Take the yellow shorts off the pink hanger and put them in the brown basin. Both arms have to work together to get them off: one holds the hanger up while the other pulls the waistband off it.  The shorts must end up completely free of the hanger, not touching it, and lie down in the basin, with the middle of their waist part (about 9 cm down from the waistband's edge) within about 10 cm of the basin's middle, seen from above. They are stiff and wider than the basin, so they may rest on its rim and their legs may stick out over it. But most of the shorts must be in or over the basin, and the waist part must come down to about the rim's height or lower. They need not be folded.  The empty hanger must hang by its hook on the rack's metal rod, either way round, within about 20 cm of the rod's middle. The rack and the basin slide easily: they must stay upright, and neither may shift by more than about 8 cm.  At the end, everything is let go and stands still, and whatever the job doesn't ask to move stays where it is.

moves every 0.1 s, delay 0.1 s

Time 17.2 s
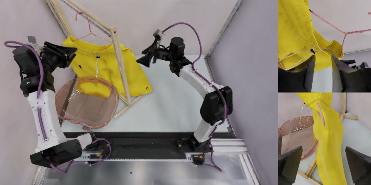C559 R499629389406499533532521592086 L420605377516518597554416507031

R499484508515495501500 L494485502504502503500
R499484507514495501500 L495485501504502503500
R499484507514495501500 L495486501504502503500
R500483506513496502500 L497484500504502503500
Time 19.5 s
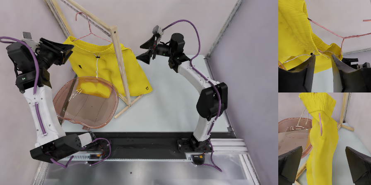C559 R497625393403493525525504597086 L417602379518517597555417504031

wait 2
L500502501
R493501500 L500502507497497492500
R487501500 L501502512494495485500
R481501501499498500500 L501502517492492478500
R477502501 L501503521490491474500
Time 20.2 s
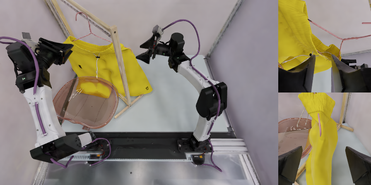C559 R497625394403492525525504597086 L416601380516517597551414506031

R473503499 L503505522488491471495
R472504498498498499500 L504505520487490470495
R473504498 L504506520487490470495
R474504500 L504507519487490470500
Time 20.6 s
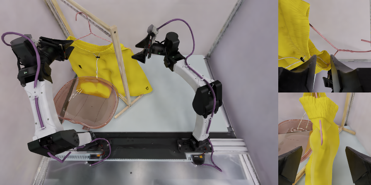C559 R490624394403491522521503598086 L416601385513520597529406516027

R474507500497500499500 L504508519486490469500
R474507500497500498500 L503509520486490469500
R473507502497500498500 L504509520486490470500
R472506502497501498500 L505510520486490471500
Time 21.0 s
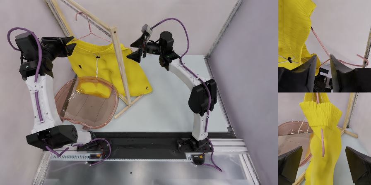C559 R483624395402491520520503598086 L416601391511526596502403526026

R473505502497501498500 L505512522488492478500
R475506502497501498500 L505514522491495485500
R478505501498501498500 L504516522493497490500
R485507501498502498500 L503514516494498494500
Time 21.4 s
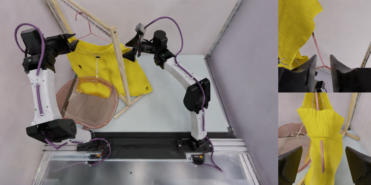C559 R476624396402491519519503598086 L417603396511531594483407532026

R489507500498502498500 L504510514496498496495
R491506499498502498500 L505506513498499498495
R491505499 L506504512
R490505498 L505504514
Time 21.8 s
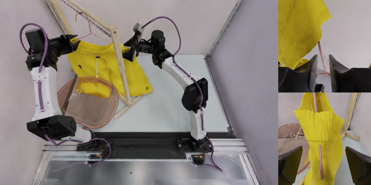C559 R475624397402491520520503598086 L417606399510534594480409535022

R490506497 L504504515
R490506497 L504503515
R491506498 L505502513
R492505498 L505500510
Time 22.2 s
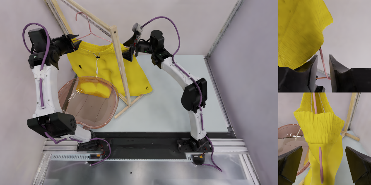C559 R473624397402492520520503598086 L417608402510535593480409536022

R492505498 L505499508
R493505497 L505499507
R493505497 L505499506
R493506496 L505500506
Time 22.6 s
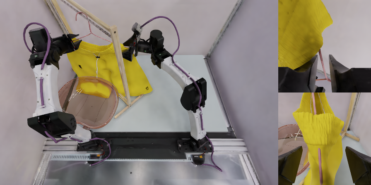C559 R473624397402492520520504598086 L417608403510534593480409536022

R494505497 L505500506
R497503498 L504501505
R500502500499500499460 L502501503499499499479
R501501501499500500460 L500501501500499499479
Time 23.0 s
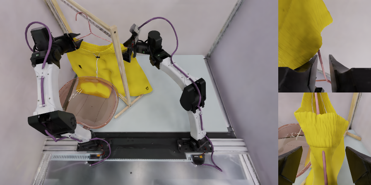C559 R471625396402493520520504598081 L419608404511534593479409536018

R501500501500500500460 L499499500500499500487
R501499501500500500460
R501499501500500501460
R501499501500500501460
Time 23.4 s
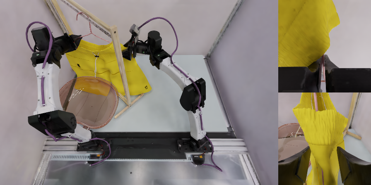C559 R471625396402494521520505598052 L419608405511534593477410536004

hold
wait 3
R515501499500499500490 L500500498
R530503498 L500500497500498501498
R529503497 L500500497
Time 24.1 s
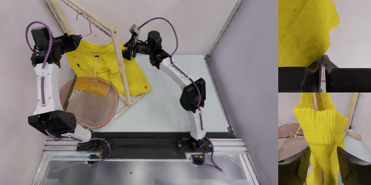C559 R471626396402493520520505598052 L418608405510534593478409536004

R540500495500499498490 L500500496500497501498
R545495494 L500500495499496500498
R538495494 L500500495499497500498
R543496494 L500500494499496499498
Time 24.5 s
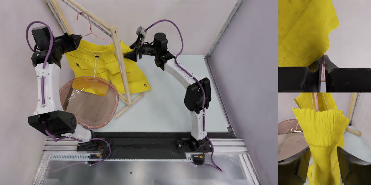C559 R480629396402494519519505598052 L419607405509534594478409535004

R545497494501499500490 L499501493499495499498
R539496494 L498501493499495499498
R542497494 L497501493499495499498
R543498494 L495502493499495498498
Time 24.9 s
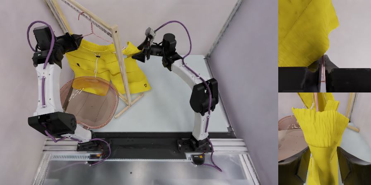C559 R490630396402494518518505598052 L420607404508534594479409535004

R546501493501500501490 L495503493499494498498
R549502493 L494503493499494498498
R541505494506499502490 L495504494499494496498
R534509494510499502490 L496506496499494494498
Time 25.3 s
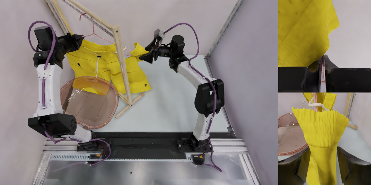C559 R501632395402493517517503598052 L422607403508534594480408535003

R524514495516499502490 L497508497499494491498
R518519494519499501490 L499509498499494488498
R514522494520499501490 L500509500499494486498
R511524493518498500490 L499510502499494486498
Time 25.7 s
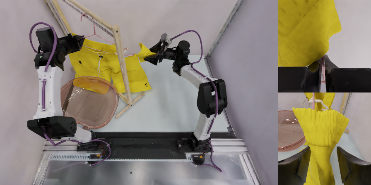C559 R507634395403486518519487597052 L424607402509533594478409534003

R509525493514497499490 L498510503499495486498
R507523494509497498490 L496510502498495488498
R507525496507496497490 L497509502498495489498
R506527496505496496490 L498508501498495489498
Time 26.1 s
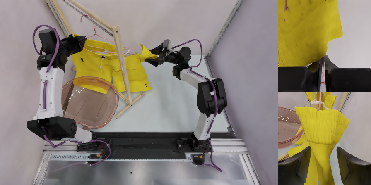C559 R509636395403481516521471593051 L425608402509533594473410534003

R507530496506496496490 L498508501498496488498
R507531495505496496490 L498508500499496488498
R507533495505496496490 L499508500499496488498
R506531495501496496490 L499507500499496489498
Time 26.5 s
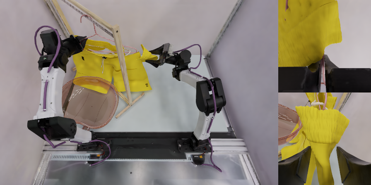C559 R509637395403478514522460589051 L426609402510533594470411534003

R505529495497496495490 L498506500498496491498
R504527495494496495490 L496506500498496491498
R504527495493496494490 L495506500498496492498
R504527495493496494490 L494506500498496492498
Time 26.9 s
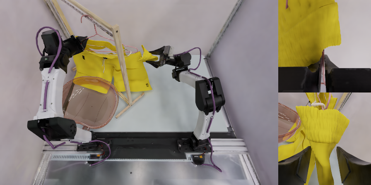C559 R510638395404477513522455587050 L427609402511532594469411534003

R503527495493496494490 L494506500498496492498
R503526495492496495490 L495506500498496492498
R501523495492495495490 L495506499498496492498
R499521494492495495490 L495507499497497493498
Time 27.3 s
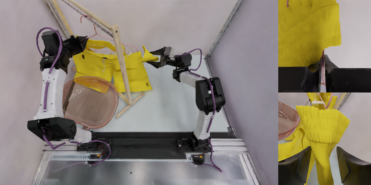C559 R511639395404477513523453586050 L427609403511530595467411532003

R497519495492495496490 L495507499497497495498
R497519495492495496490 L496507500496498496498
R497519495491495496490 L496507500496498496498
R497518495491495496490 L496507501497498496498
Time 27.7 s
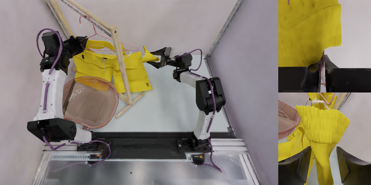C559 R512640395403477513523453585050 L427609402510530595464412532003

R496518495491495496490 L497506500497498497498
R496518495491495496490 L497506500497499498498
R496518495491496496490 L497507500
R496518495491496496490 L498507500497500502498
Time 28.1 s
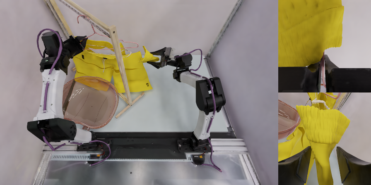C559 R512640395403478513522453585050 L426608402510530595459414532004

R496518495491496496490 L498507500498500503498
R496518495491496496490 L498506500498500503498
R496518495491496496490 L498506500498500503498
R496518495490496496490 L498507500498500503498
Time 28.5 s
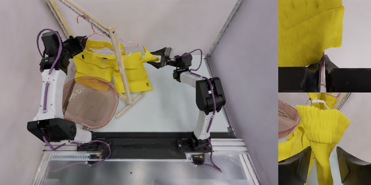C559 R512640395403478513522452585050 L426608402511530595459415532004

R496518495490495497490 L498506500498500503498
R496518495490495497490 L499506501498500502498
R496517495490495497490 L499505501
R496518495490495497490 L499505501
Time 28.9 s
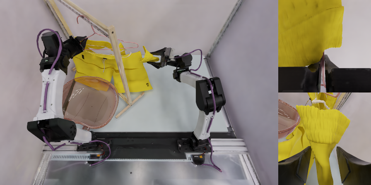C559 R512640395403478513522452585050 L426609402511531594460414533004

R496518495490496497490 L499504501
R496518495489496497490 L499503501
R496518495489496497490 L499503501
R496518495489496497490 L499502501
R496517496489496497490 L499502501
R496518496489496497490 L499502501
R496517496489496497490 L499502501
R496518496489496497490 L499501501
R496517496489496497490 L499501501
R496517496489496497490 L499501501
R496517496489496497490
R496517496489496497490
R496518496489496497490
R491517496491495497490 L501502502500500499498
R485516496493495498490 L503502502500500497498
R475515496495495498490 L505502502500500496498
R467515498496495499490 L506503501500500495498
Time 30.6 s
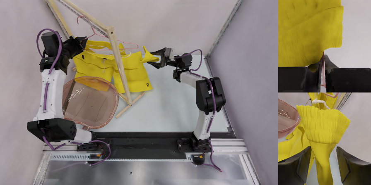C559 R512640394403478512522451584050 L426609402511532594461414533003

R455514499496494500490 L506503501500500495498
R449514499496494500490 L506504501500500495498
R446515499497495499490 L508504500499500494498
R446515499498497498490 L510505500499500493498
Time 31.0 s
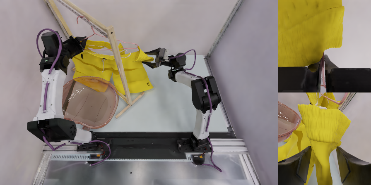C559 R502640395404475509521449583050 L426609402510531594461414533003

R459515499498497497490 L510505499499501493498
R460516499500498496490 L513504498500501493498
R463514499502498496490 L516503497500502492498
R462509499504499497490 L516502496501502493498
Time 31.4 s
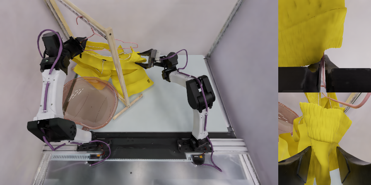C559 R493642395403477508519448583049 L426610402510532594458416533003

R469504498504499498490 L514500497501502495498
R472502498505500498490 L514499497502502495498
R474500498506500499490 L513498498502502496498
R474498498507500499490 L513497498502502496498
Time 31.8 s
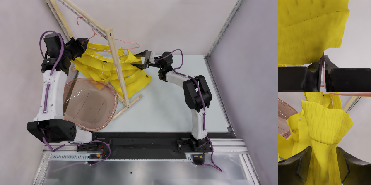C559 R487645396402479507517447583049 L427611401511533594455417534003

R474497498507500500490 L513497497503502497498
R475495497508500500490 L513497497503502497498
R475494497508500500490 L513497497503502497498
R475493496509500501490 L513497497503502497498
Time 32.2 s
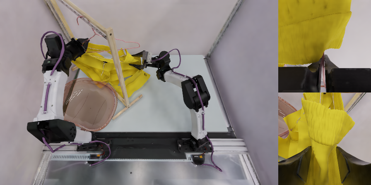C559 R484646396402481507517446582049 L428612401511533594454418535003

R476493496509500501490 L513496497503502497498
R479494496508500501490 L513496497503502497498
R481494495508500501490 L512496497502502498498
R483494495508500501490 L512496497502502498498
